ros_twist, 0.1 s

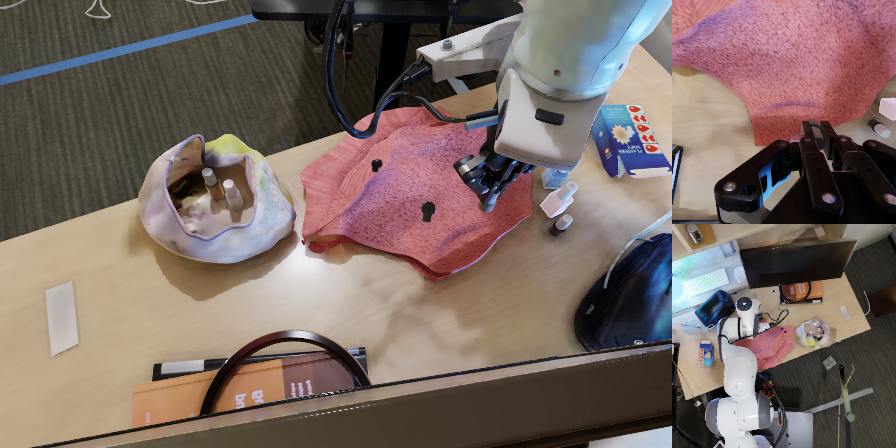R 674 64 139, -1 3 -100, -42 91 3, 14. Camera 965 -126 607, -45 0 -89, -2 100 1

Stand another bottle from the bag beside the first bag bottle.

twist: {linear: {x: 0.005, y: 0.078, z: -0.017}, angular: {x: 0.00, y: 0.00, z: 0.00}}
gripper: {position: 0.000}
